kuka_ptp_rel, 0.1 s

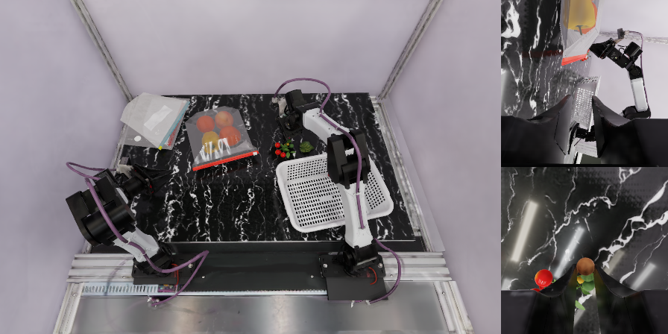R joints 18 135 110 -36 -5 -10, 509 -125 35, 43 24 -87, 49 -87 0, 20. L joints 37 91 28 16 71 -45, 295 321 103, 75 -61 -24, 19 -14 97, 26. Camera -176 13 948, 51 1 -86, 0 -100 -1

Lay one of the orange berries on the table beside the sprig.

R: PTP_REL {A1 -0.04, A2 0.13, A3 -0.04, A4 0.21, A5 -0.10, A6 0.08}
R: GRIP(15.7)
L: GRIP(26.1)
